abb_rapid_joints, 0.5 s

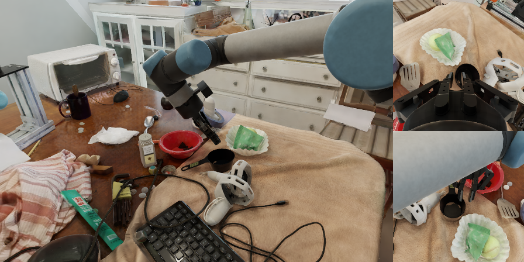R joints -190 -36 52 -76 -110 133, 690 -70 91, -52 -26 -82, -63 76 16, 21. Camera 381 527 518, 45 -73 -52, -85 -52 -1
MoveAbsJ [-189.9,-36.2,51.9,-75.7,-109.9,133.1], vmax, fine, tool0;
g_MoveTo 21.4;

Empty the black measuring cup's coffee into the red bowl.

MoveAbsJ [-193.2,-46.6,60.6,-86.2,-98.6,127.0], vmax, fine, tool0;
g_MoveTo 21.9;
